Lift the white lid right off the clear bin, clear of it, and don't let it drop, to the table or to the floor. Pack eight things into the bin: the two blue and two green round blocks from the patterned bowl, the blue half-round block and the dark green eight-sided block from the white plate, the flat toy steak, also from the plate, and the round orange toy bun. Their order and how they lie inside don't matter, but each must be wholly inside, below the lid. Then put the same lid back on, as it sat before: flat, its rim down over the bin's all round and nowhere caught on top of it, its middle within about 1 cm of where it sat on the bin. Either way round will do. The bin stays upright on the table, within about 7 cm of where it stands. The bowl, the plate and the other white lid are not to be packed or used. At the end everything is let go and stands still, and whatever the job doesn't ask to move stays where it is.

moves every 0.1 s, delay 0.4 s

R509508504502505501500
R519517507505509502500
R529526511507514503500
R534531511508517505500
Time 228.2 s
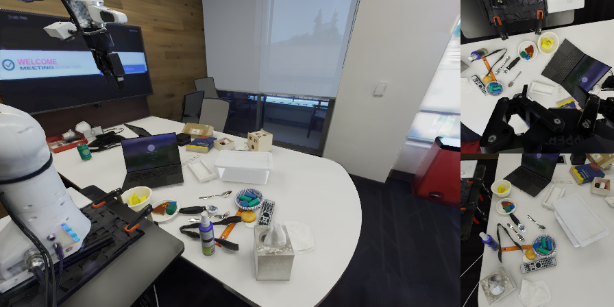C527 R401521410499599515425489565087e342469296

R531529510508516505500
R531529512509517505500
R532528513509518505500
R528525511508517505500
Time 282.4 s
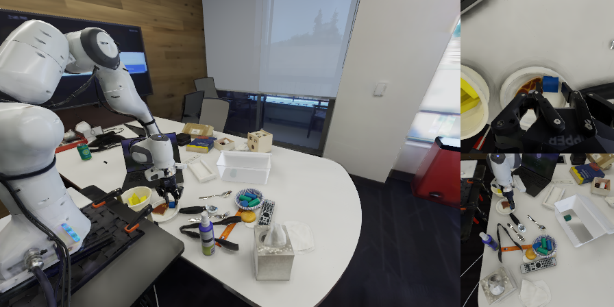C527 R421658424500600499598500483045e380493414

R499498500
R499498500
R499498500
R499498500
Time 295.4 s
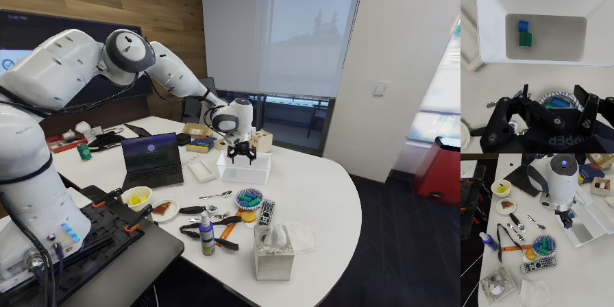C527 R509624456501598520599502485086e416499402

R497493450496497502500
R497492461498497501500
R498494460497497501500
R499496458497497501500
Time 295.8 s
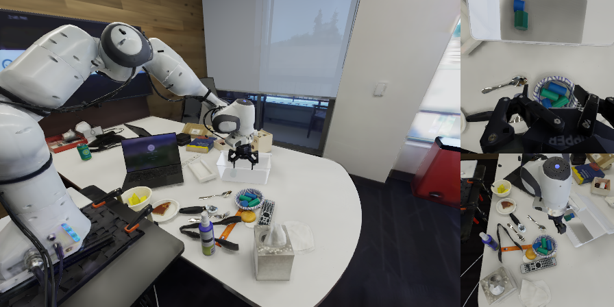C527 R510624445501599514599501486086e417496400

R500498453496496500500
R499497463497497500500
R499500461497497500500
R500502460497497500500
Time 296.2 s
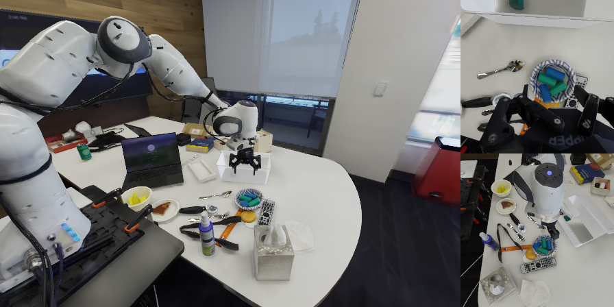C527 R511625434500599511599501486086e418494398

R501505457497497500500
R501503464498497500500
R501505468498497500500
R502507474499497500500
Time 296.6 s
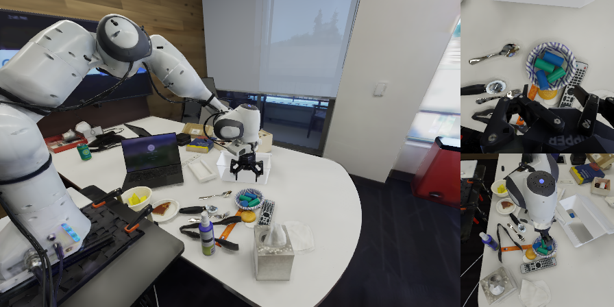C527 R512627422500600505599501487086e419494396

R502508477499497499500
R502509479499497499500
R502508482
R502507485499498500500
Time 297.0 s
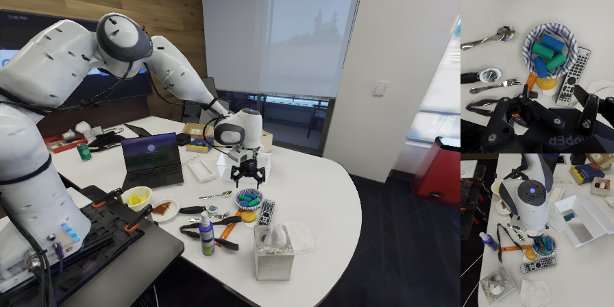C527 R513630413499600502599501488086e421494395

R502505487
R502505488
R503504488500497499500
R504504488
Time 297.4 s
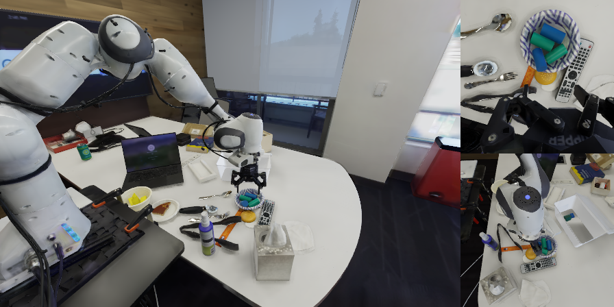C527 R513632408499600501599501488086e422495394

R503503491
R502501493
R501500495
R501499497
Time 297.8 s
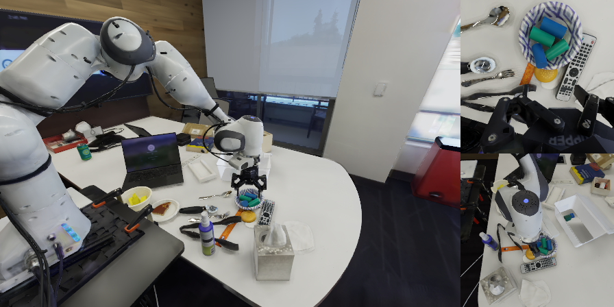C527 R513634406499600499599501489086e423496394

R501498497
R501498497
R500499497
R500499498
